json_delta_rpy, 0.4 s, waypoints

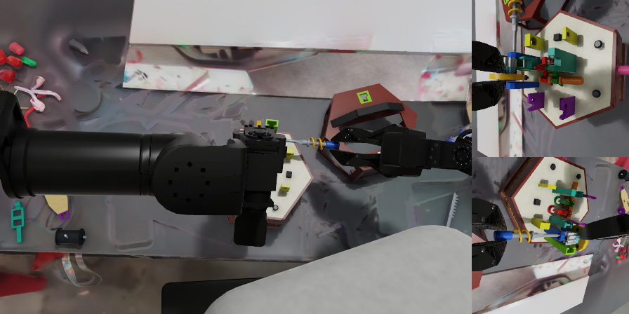R 403 -150 187, 37 59 -72, 92 -15 35, 14. L 416 2 216, 49 -7 -87, 15 99 0, 9. Camera 151 56 914, 31 -2 -95, -5 -100 0

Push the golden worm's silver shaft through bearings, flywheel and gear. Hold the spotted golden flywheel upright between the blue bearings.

{"right": {"position": {"x": 0.1, "y": 0.0, "z": 0.0}, "rotation": {"roll": 0.0, "pitch": 0.0, "yaw": -0.1}, "grip": 0.00}, "left": {"position": {"x": -0.1, "y": 0.0, "z": -8.4}, "rotation": {"roll": 0.0, "pitch": 0.0, "yaw": 0.1}, "grip": 0.00}}
